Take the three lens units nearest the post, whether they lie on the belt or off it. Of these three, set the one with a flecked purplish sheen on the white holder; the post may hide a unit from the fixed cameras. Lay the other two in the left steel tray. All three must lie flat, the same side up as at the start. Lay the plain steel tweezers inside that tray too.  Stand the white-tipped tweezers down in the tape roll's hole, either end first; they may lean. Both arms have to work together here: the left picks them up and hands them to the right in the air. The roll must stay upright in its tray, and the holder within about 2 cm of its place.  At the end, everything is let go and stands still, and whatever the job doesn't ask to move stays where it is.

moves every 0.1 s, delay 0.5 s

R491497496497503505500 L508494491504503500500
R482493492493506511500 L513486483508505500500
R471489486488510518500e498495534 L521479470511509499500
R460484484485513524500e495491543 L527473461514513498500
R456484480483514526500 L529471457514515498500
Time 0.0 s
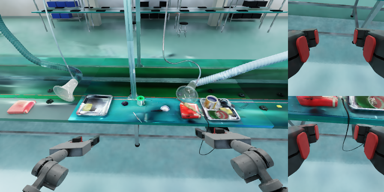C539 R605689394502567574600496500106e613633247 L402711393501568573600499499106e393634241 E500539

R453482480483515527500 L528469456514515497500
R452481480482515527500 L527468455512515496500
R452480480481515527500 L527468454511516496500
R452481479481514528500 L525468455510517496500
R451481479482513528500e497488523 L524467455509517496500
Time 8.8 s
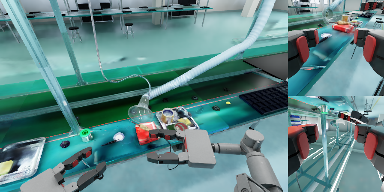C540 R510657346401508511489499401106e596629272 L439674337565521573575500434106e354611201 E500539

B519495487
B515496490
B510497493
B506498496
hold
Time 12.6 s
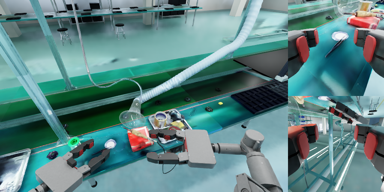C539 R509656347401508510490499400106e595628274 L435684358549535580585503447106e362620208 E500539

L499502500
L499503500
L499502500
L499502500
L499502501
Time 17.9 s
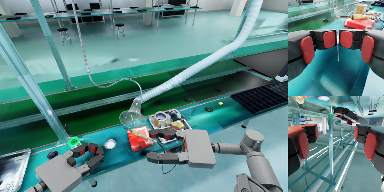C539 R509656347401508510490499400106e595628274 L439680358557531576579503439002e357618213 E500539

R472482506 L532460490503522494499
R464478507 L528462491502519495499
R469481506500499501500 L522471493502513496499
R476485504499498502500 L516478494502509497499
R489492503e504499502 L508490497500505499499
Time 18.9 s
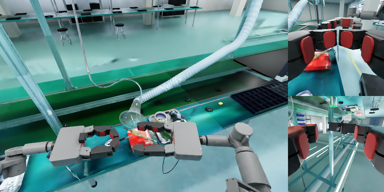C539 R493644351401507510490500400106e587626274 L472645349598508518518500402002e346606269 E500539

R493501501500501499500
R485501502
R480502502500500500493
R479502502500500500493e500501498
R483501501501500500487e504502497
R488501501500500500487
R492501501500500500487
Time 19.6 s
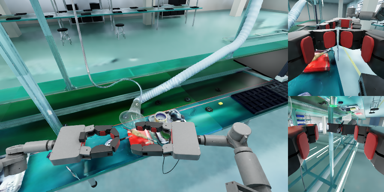C539 R490645351401507510490500401106e587627273 L472644349598508517517500401002e346606270 E500539

R494500500500500500487
R495500501500500500487e508502498
R495501501500500500487e511502499
R497501501500501500487
R497501500500500500487
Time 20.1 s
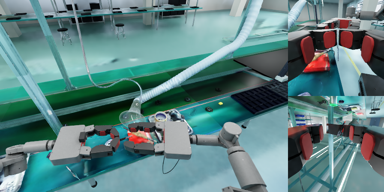C539 R482645352401507510490500401076e586626272 L472644349598508517517500401002e346606270 E500539

R497501500500500500494
R498500501500500500487e509501500
R499500501500500500496e510501500
R502501502
hold
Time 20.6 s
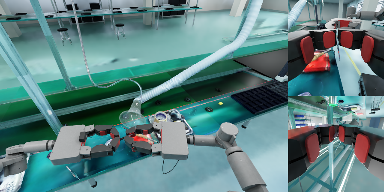C539 R479646351401507510490500401027e588627272 L472644350598508517517500402002e346606270 E500539

hold
hold
hold
L499500500500500500540
L498500500500500500540
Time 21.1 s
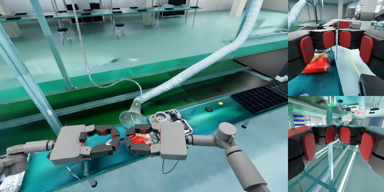C539 R478646351401507509491499400003e590627272 L473644349598507517517500401002e347606271 E500539

L496500501500500500540
L495500500500500500540
R515496500e519502500 L488500499500500500540
R530493501e528503500 L482500499500500500526
R541495510497507494499 L474500499500500500512
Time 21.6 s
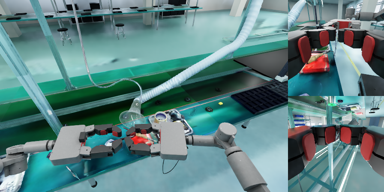C539 R478646351401507510490499400002e591627272 L472644349598507517517500401035e346606271 E500539

R547498517493514488499 L469499498
R547502520492516486499 L468511495502491494500
R546506524492516486499 L469525491503483488500
R546506528492517485499e519501494 L463539483504474487500
R544504530492518485499e516497504 L457541481506467488500
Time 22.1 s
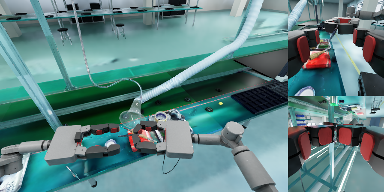C539 R487644353401509512487499401001e597628271 L466645349598508517517500401106e345606268 E500539

R541504534492517485499 L456540478504464492500
R538504537492517485499 L457535479502462495500
R535503541493517486499 L459533479499461499500
R532502544493516487499 L460530478496461501500
R527500546493515487500 L462528478492463501500
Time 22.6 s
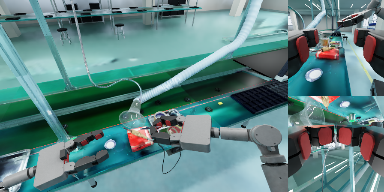C539 R511645366415537537457492410001e605631263 L447655346588491546546502411106e350616246 E500539

R525501547493515486500 L463525480490463501500
R517507537495512489500 L470520483489469501500
R509514527497508493500 L474516485490475500500
R503522516498504497500e504495505 L480513489491481499500e540483486
R499525510e510503497 L485511492493486499500e526487491
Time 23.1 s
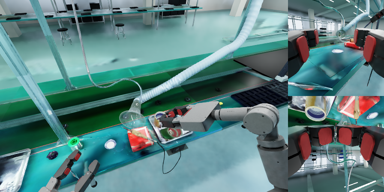C539 R530646387442563552430495429001e604623278 L425672335537487592593501463106e381625203 E500539

R497527507 L490509494495491499500
R496527505 L494508497497494499500
R496526504 L497504498499497500500e493502499
R497524505 Le482504498
R498512502500500500515
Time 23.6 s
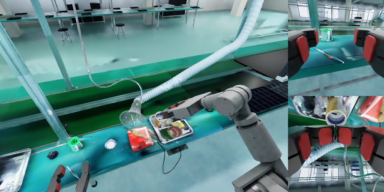C539 R536654403461574555419501441001e600614291 L411680329490504599599500510106e414616186 E500539

R499501500500500500515e508499501
R500496499500500500533e510498503
R501496499500500500526 Le483504499
R502493498500500500528 Le479505500
R503489497500500500532
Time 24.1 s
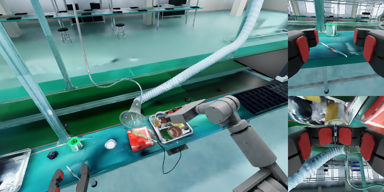C539 R535667405461574555419500441002e601617288 L409684327483509598598500517106e416615185 E500539

R503484495500500500534
R504481494500500500539
R504481495500500500522 Le481504501
R504482495500500500518 Le480505502
R502487496
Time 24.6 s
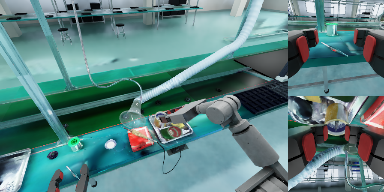C539 R535665404461574555419501441055e603616289 L409684326483509598598500517106e411616185 E500539

R502493497
R501497498e506498502
Re506498501 Le490502501
Le491502501
hold
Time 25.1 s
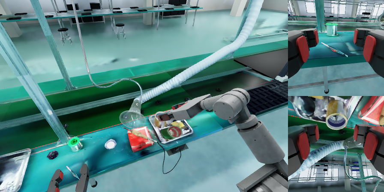C539 R537655402461574555419501441106e604614291 L409684326482509598598500518106e407617185 E500539

hold
hold
L499502500
L498503500
L498502500499499501500
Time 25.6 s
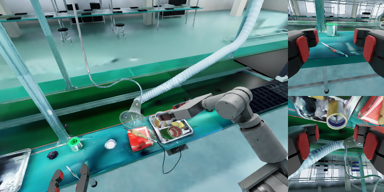C539 R538654401461574555419501441106e606613291 L409684326483509598598500517106e406617185 E500539

L499503499
L499503499e489504504
L499503500e487506505
L498504499
L498503499500500501500
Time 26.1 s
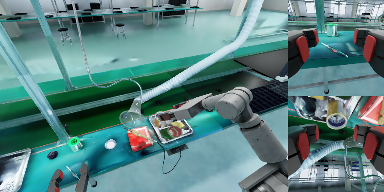C539 R538654401461574554419501441106e606613291 L408684327482509598598501518106e405618186 E500539

L499503499
L499502500
L498502500500499501500
L498503500
L498504499e491504505
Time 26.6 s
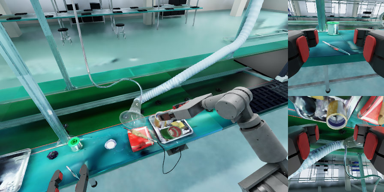C539 R538654401461574554419501441106e606613291 L408685326482509598598502518106e403619187 E500539

L498504499499500501500e490504505
L499502500
L500503500
L500504500
L500504500
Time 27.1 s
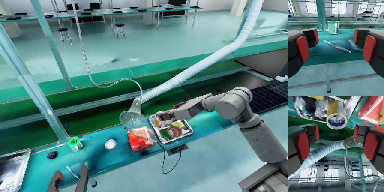C539 R538654401461574554419501441106e606613291 L407687326481509598598503519106e403620188 E500539

L500503500
L500502500
L500502500e494504506
L500503500e494505506
L500503500
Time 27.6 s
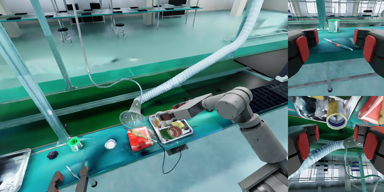C539 R538654401461574554419501441106e606613291 L407688326481510598598504519106e401621190 E500539

L500502500
L500502500
L500502500
L500500500
L500500500
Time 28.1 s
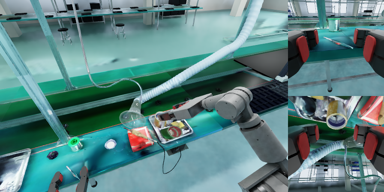C539 R538654401461574554419501441106e606613291 L406690326481510598598504519106e399622191 E500539

hold
hold
L500500500500500500493
L500501500500500500493
L500502500500500500487
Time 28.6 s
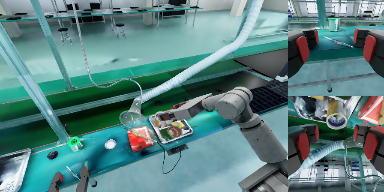C539 R538654401461574554419501441106e606613291 L406690326481509598598504519106e399623192 E500539

L500502500500500500487
L500501500500500500487
L500501500500500500487
L500502500500500500487
L500501500500500500487
L501502500500500500487
L500500500500500500487
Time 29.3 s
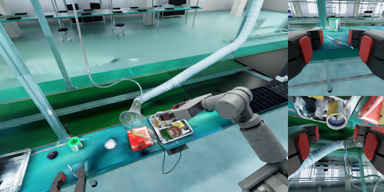C539 R538654401461574554419501441106e606613291 L406690326480509598598504519066e399623192 E500539

L500500500500500500494e494501502
L500500500500500500487e494502503
L499497500500500500495
L501494500
L500487500
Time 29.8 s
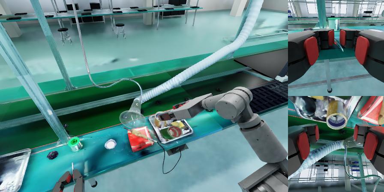C539 R538654401461574554419501441106e606613291 L406690326481509598598504519028e399623193 E500539

L500481499
L501488499
L501498500
hold
hold
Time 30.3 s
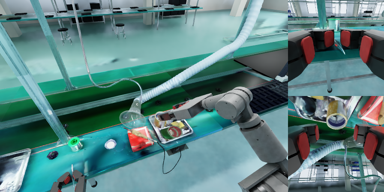C539 R538654401461574554419501441106e606613291 L406689326480509598598504519003e398623192 E500539

hold
L493496500500501500498
L485492501500502500498
L468491501499505500498
L453489501498508499498
L445490501497510500498
L442490501497510500498e436464500
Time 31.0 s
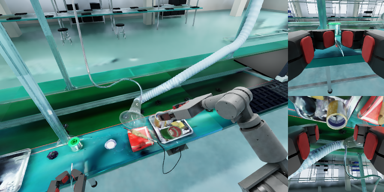C539 R538654401461574554419501441106e606613291 L406685327481509598598504519002e395620189 E500539

L441491500496510500498e439459505
L441490499495510500498
L441489500493510500498
L441490500492510500498
L442492498491510500498e456449531
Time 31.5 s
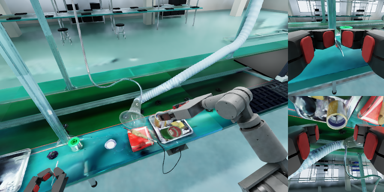C539 R538654401461574554419501441106e606613291 L383679327493512599600504507002e370608186 E500539

L442492498490511501498e465452534
L451499497488509501498
L460503498488508501498
L473513498490506501498
L483521499492503501498
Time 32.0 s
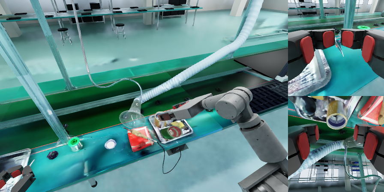C539 R538654401461574554419501441106e606613291 L350674327511524597599503488002e339584196 E500539

L493519500496502500498
L498516500
L501508501e500508502
L501500502e501502496
hold
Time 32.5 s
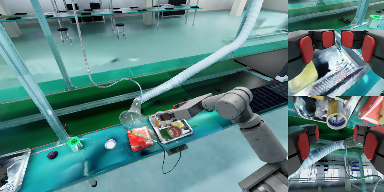C539 R538654401461574554419501441106e606613291 L327676326523542588597501475002e328567211 E500539

hold
hold
hold
L500500501500500500523
L500499500499500500523
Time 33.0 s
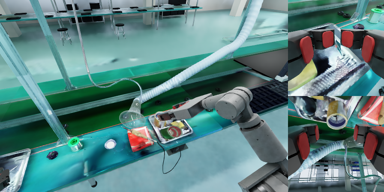C539 R538654401461574554419501441106e606613291 L326681325524544587596500473002e327570215 E500539

L500496500500500500533
L500494500500500500523
L500489500500500500531
L500485500500500500537
L515490508495505501540
L529495516491511502540
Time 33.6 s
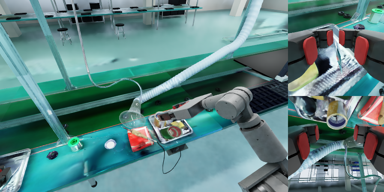C539 R538654401461574554419501441106e606613291 L326680326524544587596500473032e327569214 E500539

L541499522489515504510
L548502526488517506500
L551507530489518507500
L553511532489519508500
L548513531491517506500
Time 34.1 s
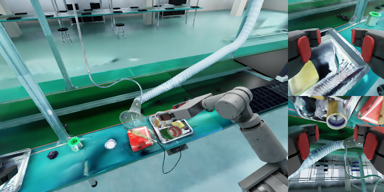C539 R538654401461574554419501441106e606613291 L329675328528548583595500469102e327563214 E500539

L541515528494515505500
L531514520496511503500
L519513513498508502500
L509506508499504501500
L503501502
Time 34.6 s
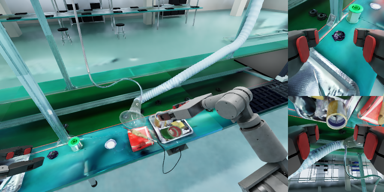C539 R538654401461574555419501441106e606613291 L356676345545566560580500440106e324558228 E500539

hold
hold
hold
L501501501
L500503501501500500500
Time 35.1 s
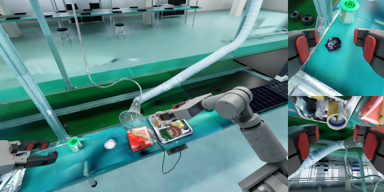C539 R538654401461574554419501441106e606613291 L366683352550571549571499429106e324564242 E500539

L500504501
L500504501501501501500
L500502501
L500502501
L499504501
L499504501
L500504501501501500500
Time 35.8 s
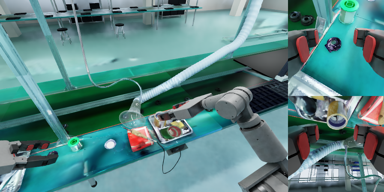C539 R538654401461574554419501441106e606613291 L366683353550571550570500429106e324565242 E500539

L501503501
L500503501
L500503501
L500504501501500501500
L499504501
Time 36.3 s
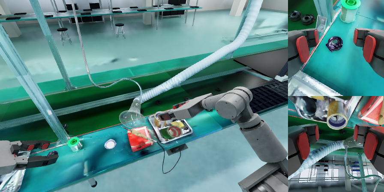C539 R538654401461574554419501441106e606613291 L366685353550571550570501428106e324565243 E500539

L499503501
L500503500
L501504500
L500504500
L500504500
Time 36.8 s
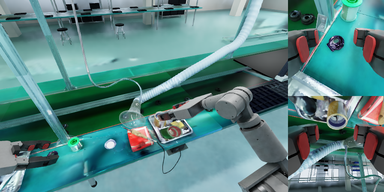C539 R538654401461574554419501441106e606613291 L365686354550571550569503428106e325566244 E500539

L500503500
L500503500
L500500500
L500500500
hold
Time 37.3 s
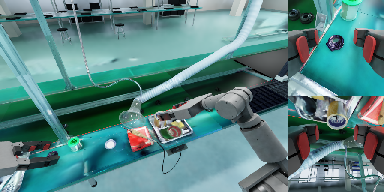C539 R538654401461574554419501441106e606613291 L366688354550571550569503428106e325567245 E500539

L500500500
L500499499
hold
hold
L500500500500500500493
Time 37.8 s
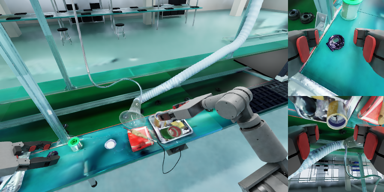C539 R538654401461574554419501441106e606613291 L366688354550570551569503428106e325567245 E500539

L500500500500500500493
L500500500500500500485
L500501500500500500485
L500502500500500500485
L500502500500500500485
L500502500500500500485
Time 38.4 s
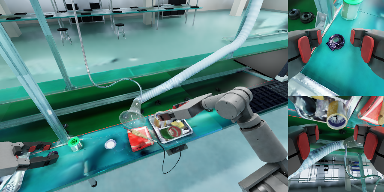C539 R538654401461574554419501441106e606613291 L366688354550571551569503428097e325567245 E500539

L500501500500500500485
L500500500500500500485
L500500500500500500485
L500499500500500500489
L500498500500500500493
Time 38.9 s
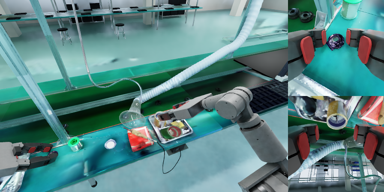C539 R538654401461574554419501441106e606613291 L366688354550571550569503428055e325567245 E500539

L500498500500500500495
L500498500500500500494
L500495500500500500495
L501492500500500500495
L500488501500500500495
